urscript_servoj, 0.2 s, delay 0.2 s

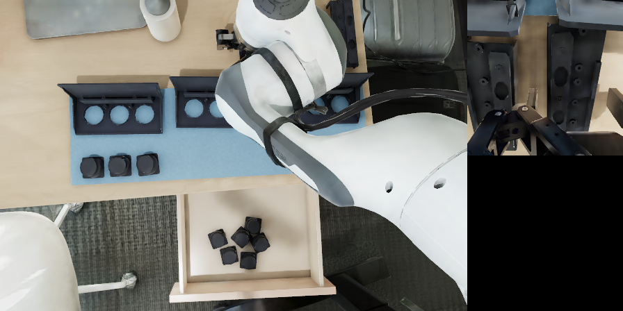R joints -5 65 15 -69 -25 141 29, 782 70 31, 17 -2 -99, 17 99 1, 75. Camera 525 199 793, 6 -6 -100, -24 -97 4
servoj([-0.0953, 1.1271, 0.2680, -1.2065, -0.4386, 2.4642, 0.5137])
rq_move(39)

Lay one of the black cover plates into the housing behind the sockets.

servoj([-0.0872, 1.1345, 0.2606, -1.1943, -0.4342, 2.4563, 0.5141])
